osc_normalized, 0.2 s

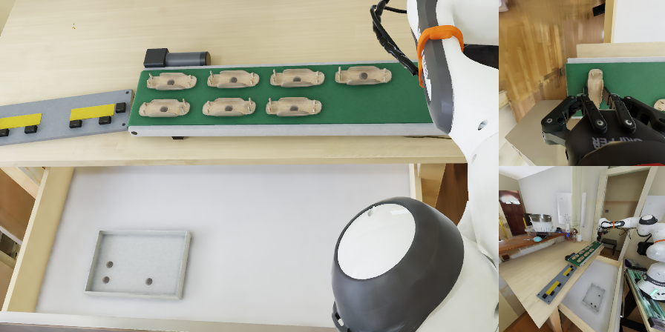R 478 -538 58, -1 1 -100, 31 95 1, 35. Camera -48 -193 848, 52 6 -85, -17 -97 -17

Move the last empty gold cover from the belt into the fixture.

[0.000, 0.001, 0.003, -0.004, 0.002, 0.003, 0.66]
